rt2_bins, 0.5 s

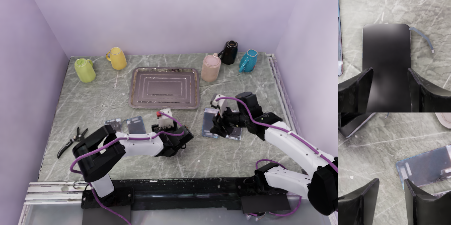R 226 -138 123, 37 68 -63, 85 -53 -7, 39. L 240 62 40, 77 9 -63, 14 -99 3, 52. Camera -187 61 965, 51 -2 -86, -7 -100 -2

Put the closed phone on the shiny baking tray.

0 128 128 128 128 128 128 136 127 130 133 123 124 129 0
